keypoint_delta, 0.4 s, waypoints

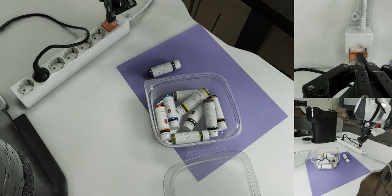R -85 489 471, -17 98 -9, 70 5 -72, 1. Camera 555, 0 89 46, 100 0 0

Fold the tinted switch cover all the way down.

R500517502503499493497498499
